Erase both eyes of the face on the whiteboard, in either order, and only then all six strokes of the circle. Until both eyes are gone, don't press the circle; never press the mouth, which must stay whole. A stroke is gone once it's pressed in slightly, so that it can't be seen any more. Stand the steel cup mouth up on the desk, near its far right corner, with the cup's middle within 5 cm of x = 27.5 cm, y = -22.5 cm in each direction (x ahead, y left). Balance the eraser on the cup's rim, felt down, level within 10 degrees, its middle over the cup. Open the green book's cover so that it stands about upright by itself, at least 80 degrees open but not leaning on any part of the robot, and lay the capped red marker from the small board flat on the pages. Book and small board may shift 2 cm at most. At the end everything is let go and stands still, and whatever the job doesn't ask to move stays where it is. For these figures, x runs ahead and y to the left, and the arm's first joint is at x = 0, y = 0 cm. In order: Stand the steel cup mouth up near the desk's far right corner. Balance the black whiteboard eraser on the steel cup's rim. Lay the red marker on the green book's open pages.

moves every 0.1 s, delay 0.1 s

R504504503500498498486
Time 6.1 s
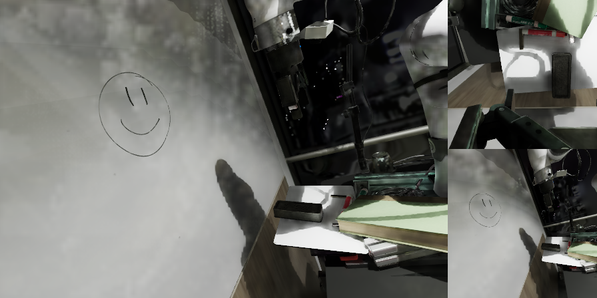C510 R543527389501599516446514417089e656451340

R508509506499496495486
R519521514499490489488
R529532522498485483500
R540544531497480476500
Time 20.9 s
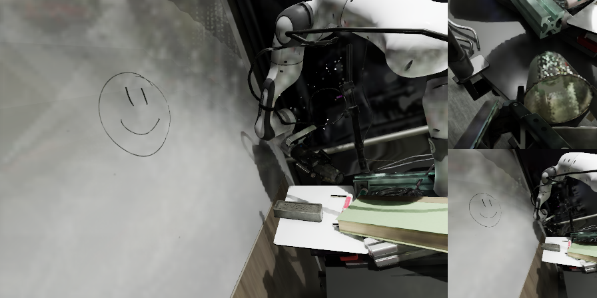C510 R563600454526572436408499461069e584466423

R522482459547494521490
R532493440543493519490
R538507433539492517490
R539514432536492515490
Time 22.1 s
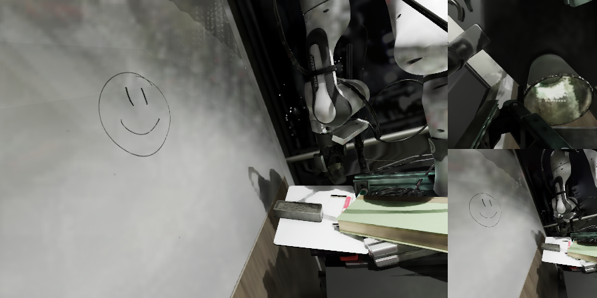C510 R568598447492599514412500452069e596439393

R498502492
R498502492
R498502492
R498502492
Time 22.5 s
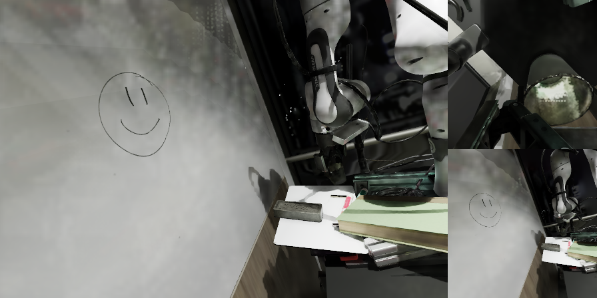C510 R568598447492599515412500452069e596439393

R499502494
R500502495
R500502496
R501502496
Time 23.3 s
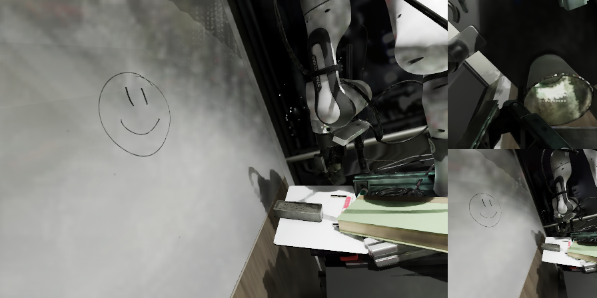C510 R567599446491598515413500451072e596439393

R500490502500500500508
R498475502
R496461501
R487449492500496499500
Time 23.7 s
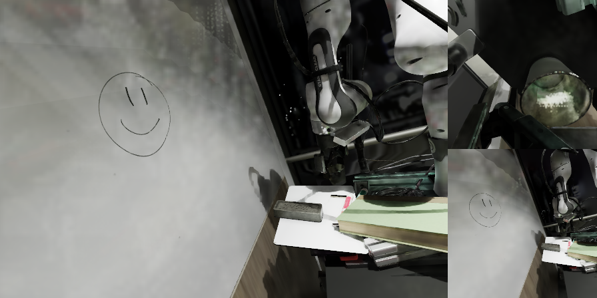C510 R567599445492599514413500451083e597438392

R479440482499494499500
R467441464498489499500
R459444450497485498500
R453451440496483498500
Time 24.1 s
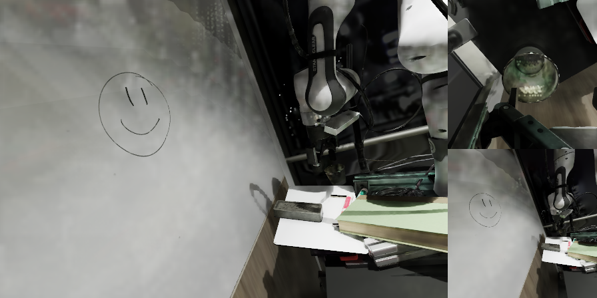C510 R561587440494599511417501444083e604434379

R450456435496482499500
R449462435497482500500
R449468435497482501500
R449474435498483503500
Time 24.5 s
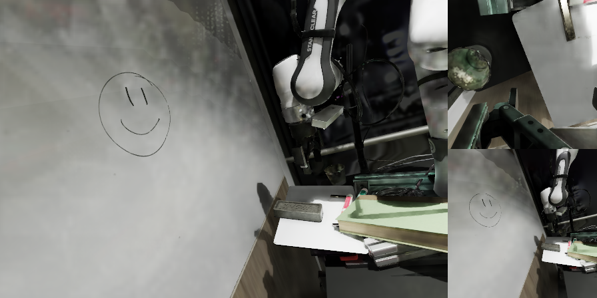C510 R545578422495600506430501429083e612432366

R447478436499483504500
R450481442500484504500
R452482447500486504500
R462484461500490503500
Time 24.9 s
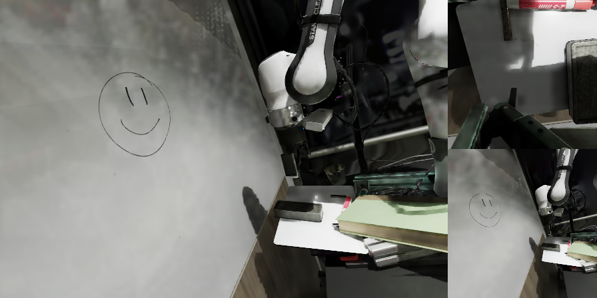C510 R530574403491600504444499417083e614432362

R470486473499493503500
R481490487499497502500
R488492495
R492493499
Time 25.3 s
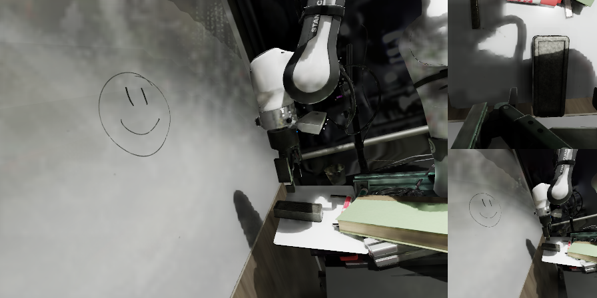C510 R523572394489599504451498413083e613432362

R493493499
R493493499
R493492499
R494493500
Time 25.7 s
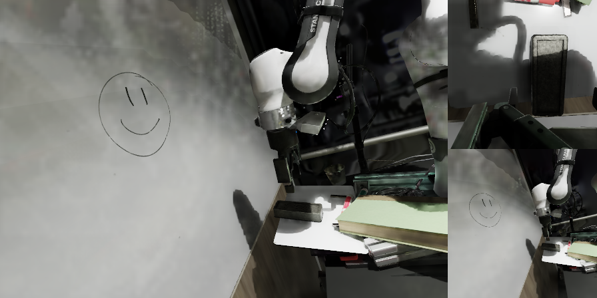C510 R522572394488599504451498413083e613432362

R497495500
R500497501
R502498502
R503499503
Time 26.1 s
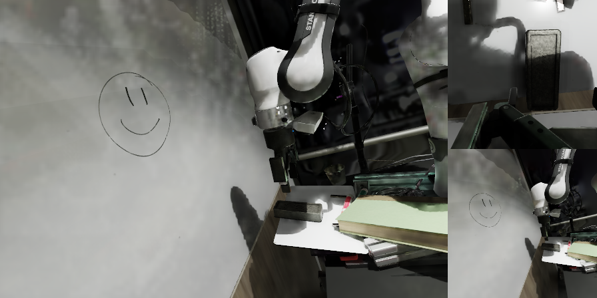C510 R520571393488599503451497413083e613432361

R503499503
R502499502
hold
hold
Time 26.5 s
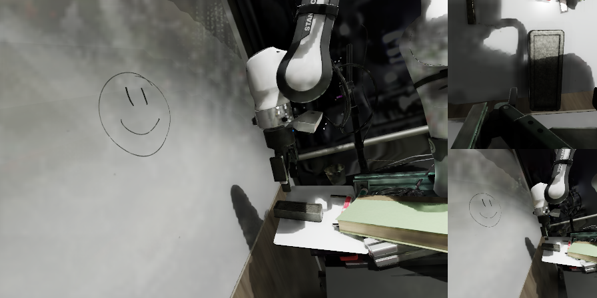C510 R521571394488599503451497413083e613432361

hold
R500503500
R500507500
R498520500
R497531501
R495543502501500500500
R494551502
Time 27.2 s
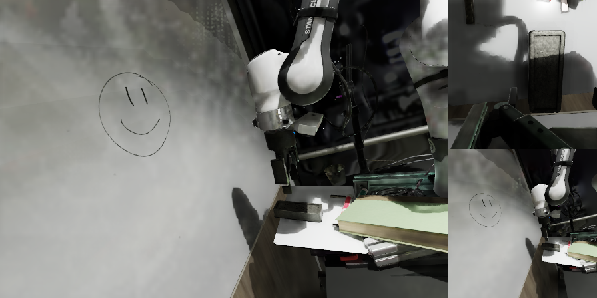C510 R521573394488599503451497413083e610432363

R494548502
R493543502
R492532501
R491523500
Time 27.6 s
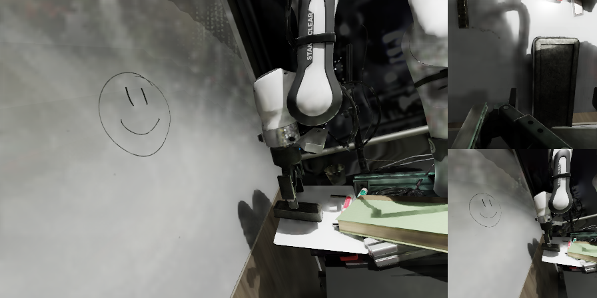C510 R521585395489599504452498412083e598433368

R491515499
R493510499
R494507499
R495506499
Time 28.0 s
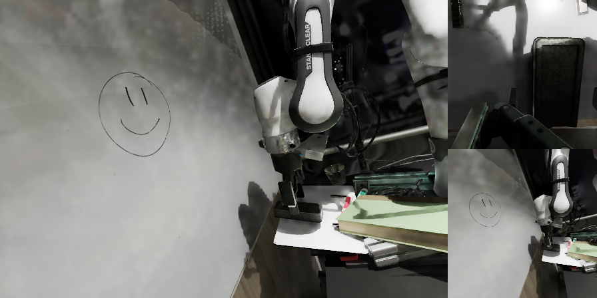C510 R520588395490599503452498412083e593434371

R495506499
R495506499
R496506499
R497505499
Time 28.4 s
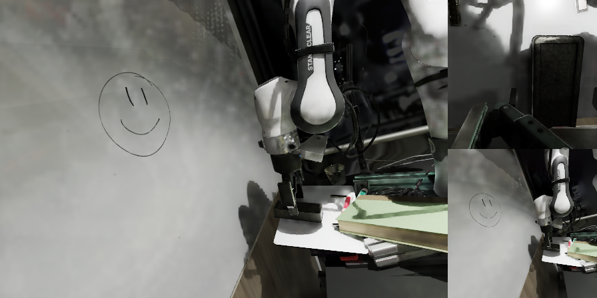C510 R519588395489599504452498412083e592434371

R498504500
hold
hold
hold
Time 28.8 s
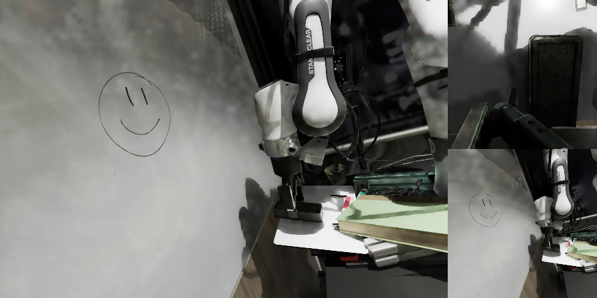C510 R519590394488599504451498413083e590435372

R501498501
R501498501
R501498501
R501498501
R501498501
R501498500
R501498500
R501498500
R501498500
R501498500
hold
R502499499
R502500499
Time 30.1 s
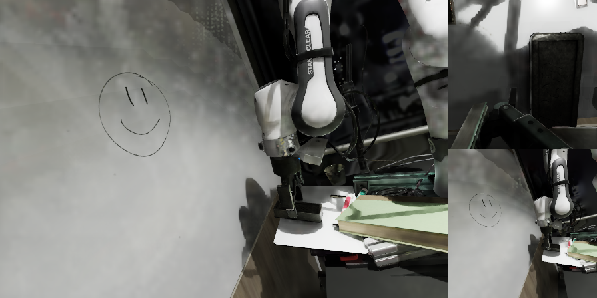C510 R518589395488599504451498413083e590435372

R503500499
R503501499
R503500499500500499460
R502500499500500499460
R502500499500500499460
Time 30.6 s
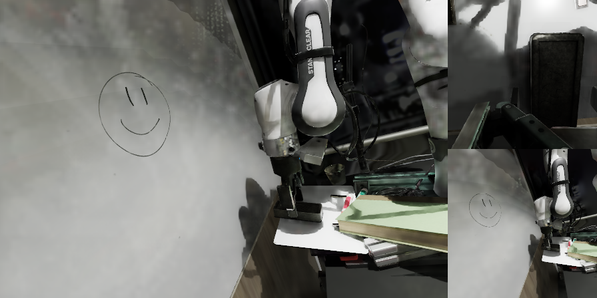C510 R519589395488599504451498413075e590435372

R501500499500500499460
R501495499500500500460
R501490499500500500460
R501480495501497499460
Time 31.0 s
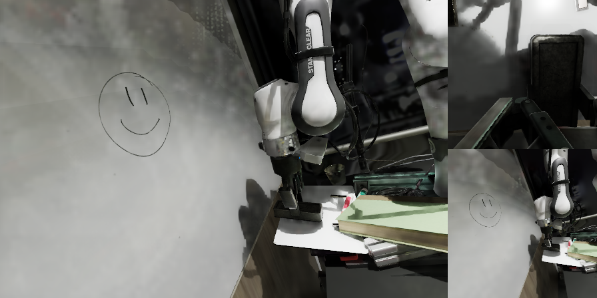C510 R519589395489599504451498413049e592435371

R501471490503493497460
R498466480508484494460
R495463471512475491490
R490463470521467488490
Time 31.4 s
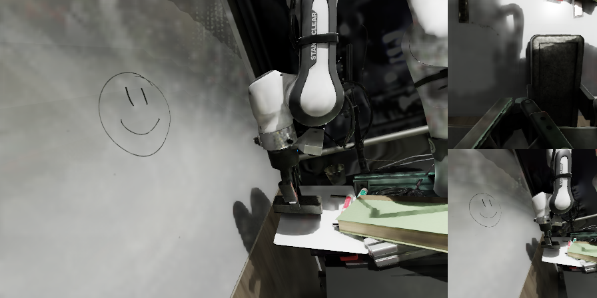C510 R520583392494600507461504408049e598433367

R484463472527462487490
R475458481535462489490
R468453487538463492490
R458445492540467498490
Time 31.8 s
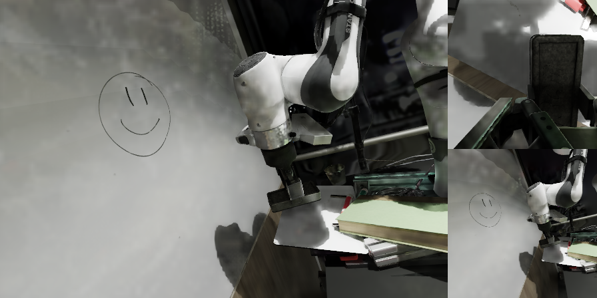C510 R518571386499594535502535406049e606432358

R451439493540469503490
R446435490537473508490
R444433486534475511490
R445433479529478513490
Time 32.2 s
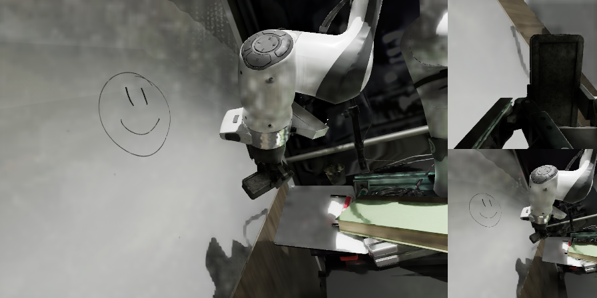C510 R505553386481571568528570435049e611433352

R446434473526480514490
R450435467522481516490
R452437462520482517490
R456438457518482517490
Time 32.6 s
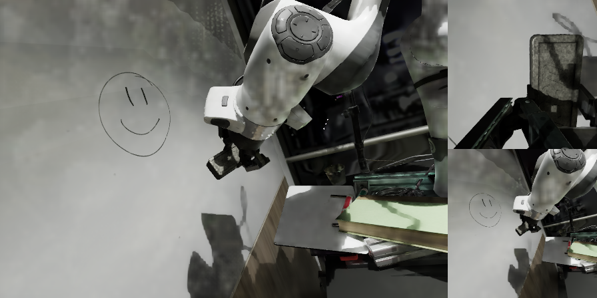C510 R491530382458543580526590466049e615434348

R459439454516483517490
R464446453513484516490
R468452454511485515490
R475468462507488511490
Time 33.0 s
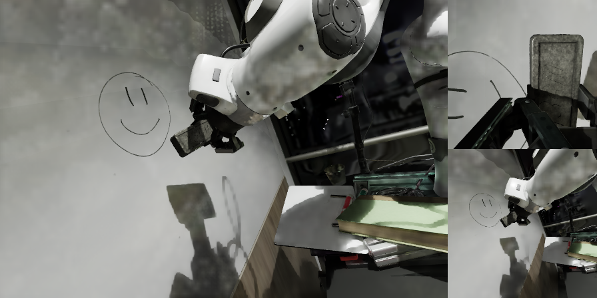C510 R480509373440516579513599489049e618435345

R481481469503490508490
R486496478500493504490
R489505483498495501490
R491510486496497500490
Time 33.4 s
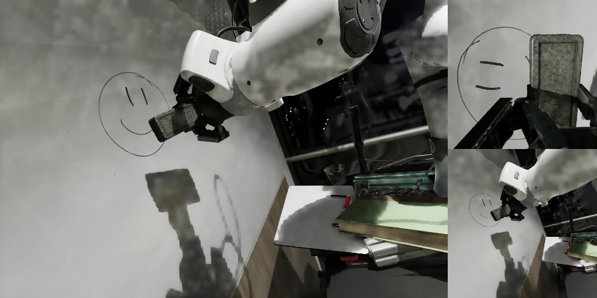C510 R477499367434504575504600499049e620435344

R492512486496497499490
R492513486496497499490
R492513487496497499490
R492513489496497499490
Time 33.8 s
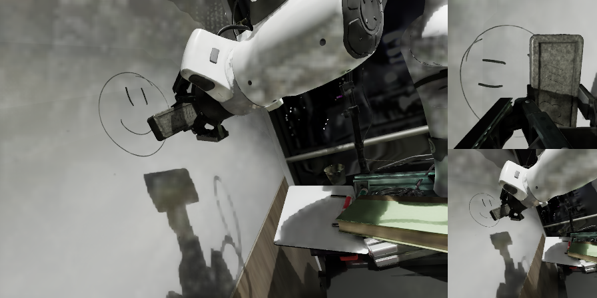C510 R477499366433503574503600499049e620435343

R492511493496498498490
R493509497497499498490
R495506500
R497503501
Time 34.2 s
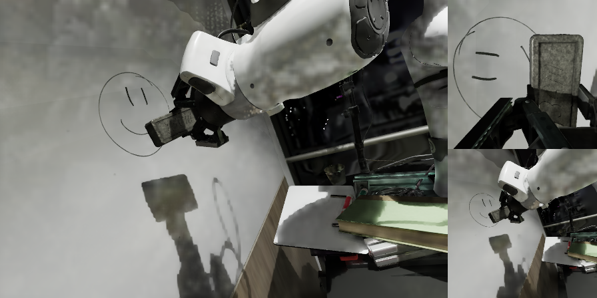C510 R475501364432506573504600496049e618435344

hold
hold
R501498499
R502498500
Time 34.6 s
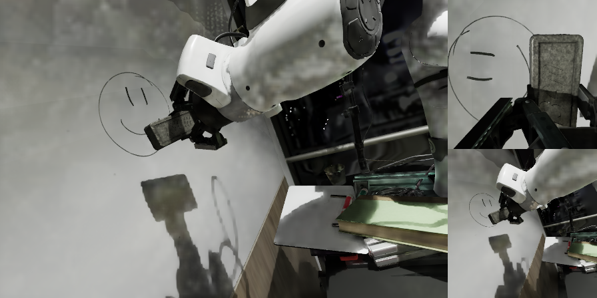C510 R474502364432507573505600495049e617435344

R502498500
R502498501
R502498501
R502498501
R502498501
R502498501
R502499501
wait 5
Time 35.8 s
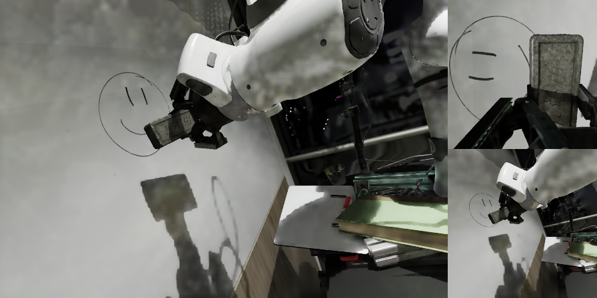C510 R475502364432507573505600495049e618435344

hold
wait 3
R496494502499498499490
R492488506498495498490
R482473515497490495490
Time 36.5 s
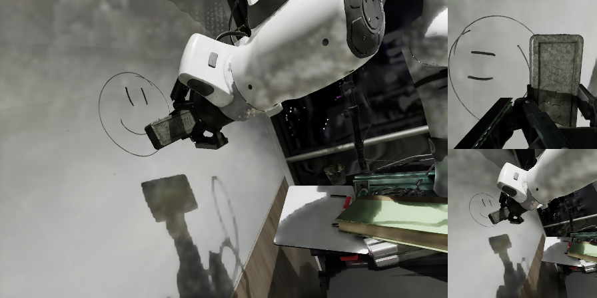C510 R474502364431507572505600495049e619435344

R475459524496485493490
R469449530496483493490
R466445531496482493490
R468457527497486494490
